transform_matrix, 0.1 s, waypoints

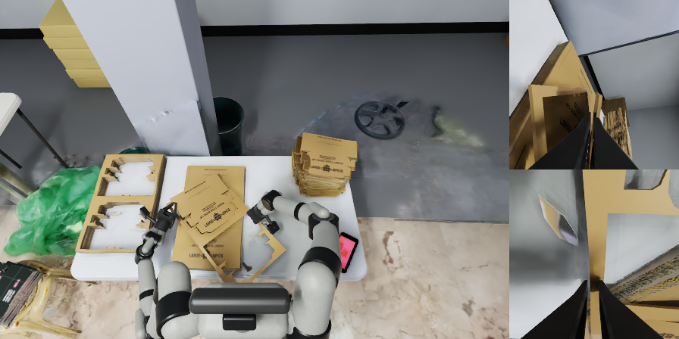R 444 -24 33, 16 26 -95, -65 75 9, 11. L 466 321 124, 94 -31 -12, 2 -31 95, 3. Camera -81 -35 1260, 53 1 -85, -1 -100 -1
right matrix: -0.739 -0.654 0.164 0.444 -0.607 0.751 0.258 -0.024 -0.292 0.091 -0.952 0.033; gripper: 0.011
left matrix: 0.330 0.016 0.944 0.466 0.900 -0.308 -0.309 0.321 0.286 0.951 -0.116 0.124; gripper: 0.003

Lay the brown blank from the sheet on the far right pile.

right matrix: -0.729 -0.666 0.161 0.444 -0.634 0.745 0.207 -0.020 -0.258 0.049 -0.965 0.038; gripper: 0.000
left matrix: 0.326 -0.011 0.945 0.469 0.905 -0.285 -0.315 0.316 0.273 0.958 -0.083 0.139; gripper: 0.000
